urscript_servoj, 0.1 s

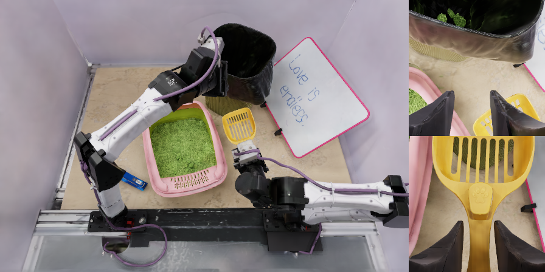R joints 83 48 33 -21 69 13, 181 -139 208, 96 15 -22, 22 -91 35, 26. L joints -49 103 113 -42 -14 -28, 358 -50 325, 72 -44 -53, -34 -90 29, 37. Camera -163 1 946, 48 0 -88, 0 -100 0
servoj([1.4415, 0.8305, 0.5710, -0.3630, 1.2065, 0.2246]) # right
rq_move(182) # right
servoj([-0.8470, 1.8013, 1.9721, -0.7337, -0.2461, -0.4907]) # left
rq_move(150) # left

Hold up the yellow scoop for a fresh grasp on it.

rq_move(231) # right
servoj([-0.8790, 1.7038, 1.8229, -0.8125, -0.1890, -0.6856]) # left
rq_move(153) # left
